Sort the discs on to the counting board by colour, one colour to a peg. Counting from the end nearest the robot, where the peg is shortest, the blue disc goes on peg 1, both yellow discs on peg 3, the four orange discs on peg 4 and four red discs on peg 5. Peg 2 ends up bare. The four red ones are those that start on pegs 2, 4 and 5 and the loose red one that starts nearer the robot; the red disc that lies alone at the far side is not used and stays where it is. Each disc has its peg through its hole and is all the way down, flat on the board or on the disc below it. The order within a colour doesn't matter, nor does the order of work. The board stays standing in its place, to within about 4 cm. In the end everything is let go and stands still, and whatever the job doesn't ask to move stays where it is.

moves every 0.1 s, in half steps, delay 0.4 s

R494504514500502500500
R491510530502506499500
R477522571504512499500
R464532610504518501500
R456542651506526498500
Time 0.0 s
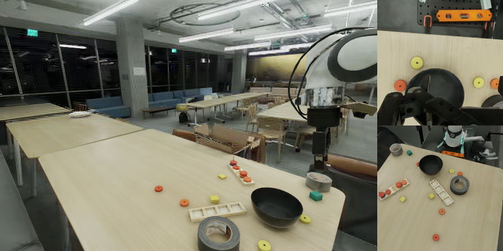C515 R595566368504598483434490425084e664483285

R450550678505530496500
R446556692504532494500
R443558699504532492500
R441560700504532494500
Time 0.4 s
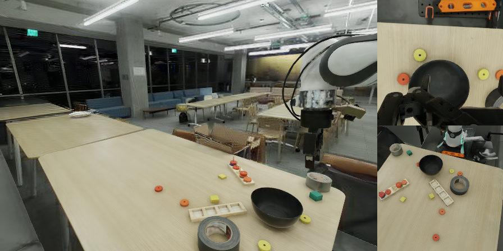C515 R592569376502599485432491428084e660479290

R436560699505534496500
R434560700503534497500
R434558698504534499500
R432558701506534498500
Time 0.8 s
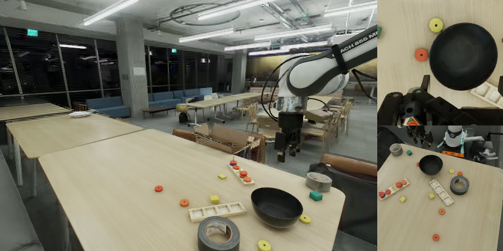C515 R585576400501599489422494438084e644472309

R433558702508534499500
R433558702508534499500
R433558702508534499500
R438556690506530500500
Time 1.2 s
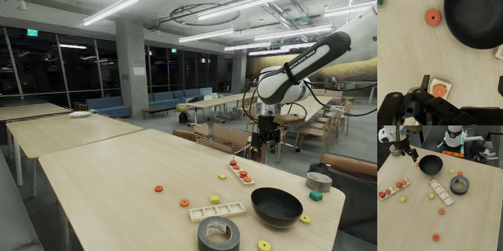C515 R577584425501600492413496450084e626473331

R441552681506528500500
R450542651504524501500
R456532624502522499500
R465520593500516500500
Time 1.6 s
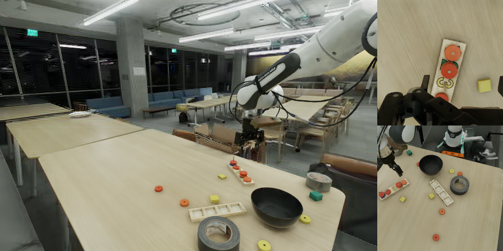C515 R568592451500600496407499464084e612482350

R472512574500514500500
R478504555500512500500
R483502543499510503500
R488498529499508503500
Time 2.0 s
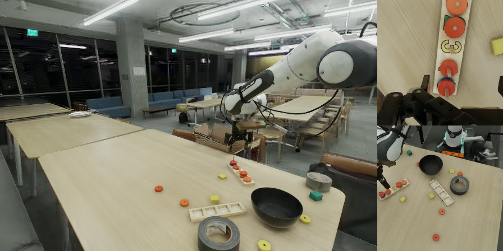C515 R562600472500600500403500474084e603495364

R492496520497506503500
R495494512496504501500
R496494508
R496494506
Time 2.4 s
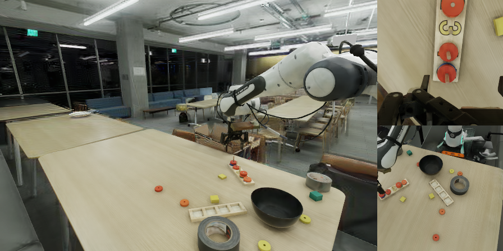C515 R559602479501600501403501478084e600501370

R497494505
R497494505
R499496503
hold
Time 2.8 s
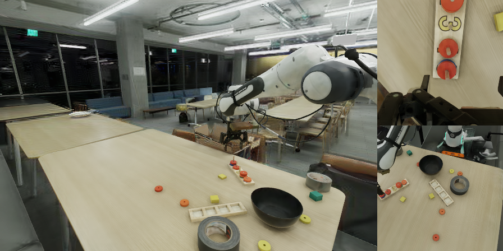C515 R559602480501600501402501478084e600503371

hold
hold
hold
hold
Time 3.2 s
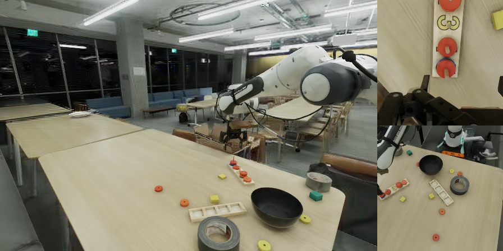C515 R559601481500600500402500479084e600504372

hold
R507510508500502500472
R514520518500502500472
R522548531500504500474
R528572541502506499484
R521584537502504499493
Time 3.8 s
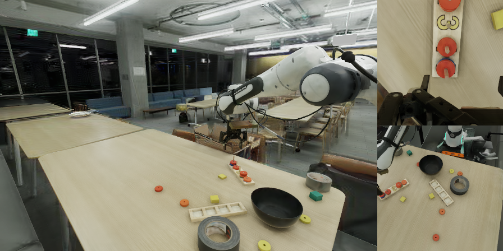C515 R559601481500600499402500480083e600504372

R510586530
R497572524
R492556520507498502500
R490538516508498504500
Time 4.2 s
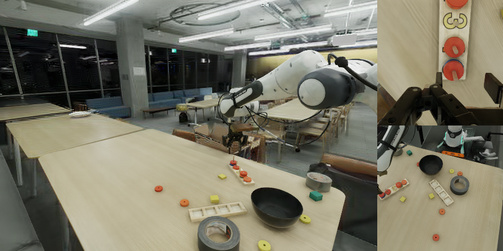C515 R562607483501600498402500482055e600508374

R490526516506498504500
R492514513506498504500
R492506513506498504500
R494502513506498504500
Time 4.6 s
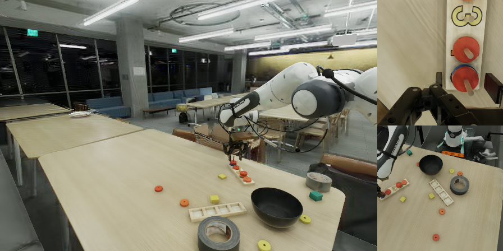C515 R564619485502600497401501484055e599513378

R494502513506498504500
R494502513505498503500
R497504509
R497504505
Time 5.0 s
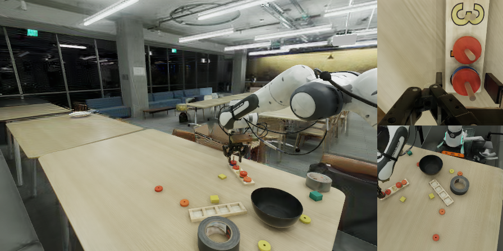C515 R563621485502600497401501484055e598515378

hold
hold
hold
hold
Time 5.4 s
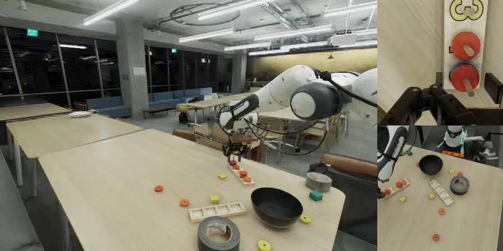C515 R563621486500600499401500484055e598515379

hold
R502498499500498500465
R502498499500498500465
R502498499500498500467
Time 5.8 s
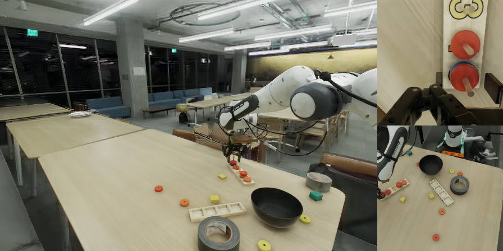C515 R562621487500600500401500484055e598515379

R502498499500500500477
R501498497500500500484
R501498497500500500484
R501498497500500500484
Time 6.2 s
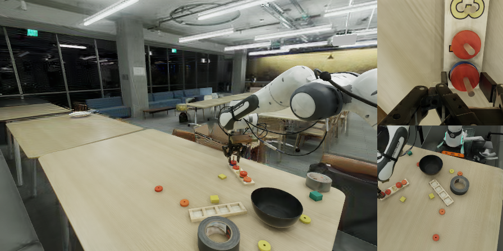C515 R562621487500600500401500483040e598515379

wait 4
R503484495
R504470492
R504452492
R505438490
R508430487
R511428482
R520430485494500496490
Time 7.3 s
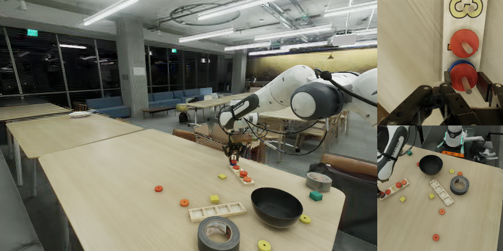C515 R562620487499600500402499483036e599514379

R530434488494500496490
R568448508494500496490
R601462526494500494490
R618500540494500494490
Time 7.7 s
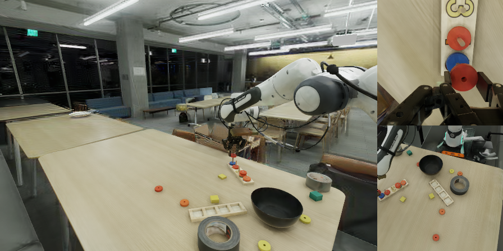C515 R561610488498600502402498483036e600511377

R617530544494500496490
R588574537494500496490
R554606529496498495490
R518612522
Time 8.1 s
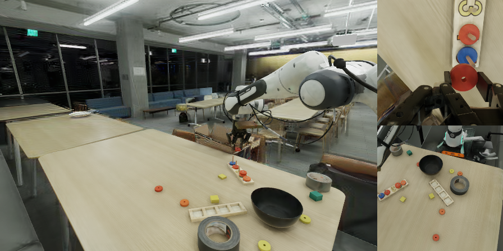C515 R570603491498600502402498483036e603508377

R496604520
R487580517
R488558516
R490540516
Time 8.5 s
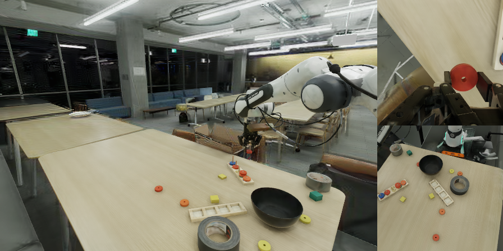C515 R586611495500600500401500483036e608511381

R492530515
R492520513
R492512513
R491508511
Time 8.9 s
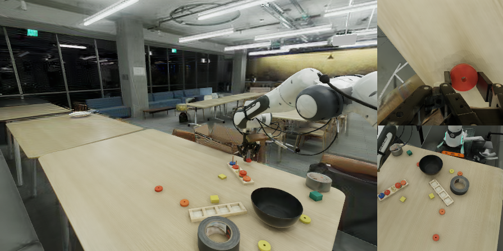C515 R586623495501600500402501482036e607517384

R491506511
R491508511
R491508511
R492508509
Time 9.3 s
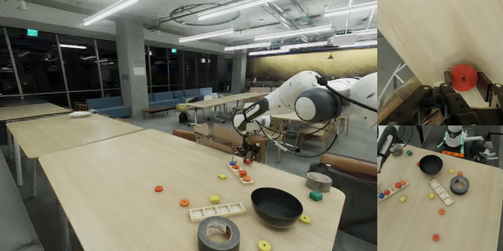C515 R586626496502600500402502482036e607519384

R496506506
R499504503
hold
hold
R504496499
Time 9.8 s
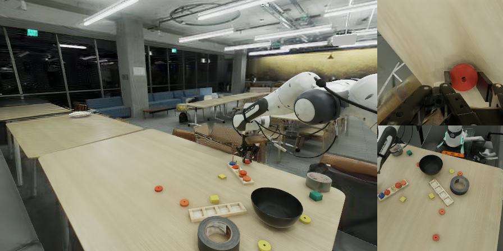C515 R584626497500600500402500482036e606520385

R503496497
R503498497
R503498495
R501498496
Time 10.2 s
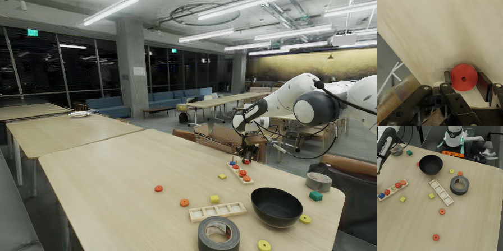C515 R584627498500600501402500482036e606521385

R501498496
R501498496
R501498496
R501498496
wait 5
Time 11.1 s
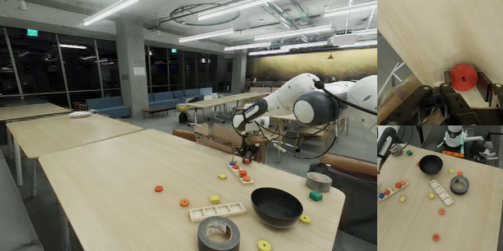C515 R585627497500600500402500482036e606521385

R497498499500500500520
R499498498500500500520
R499484498500500500520
R499470498500502500512
R497432497
R494400496
R472386484
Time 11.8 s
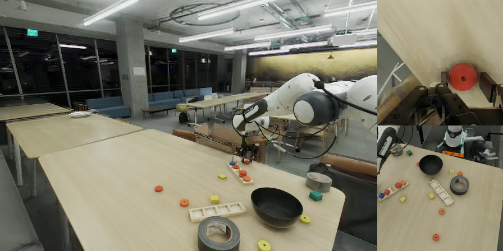C515 R584627497500600500402500482048e606521385

R453384473
R420420454
R399458440
R403504439499504496500
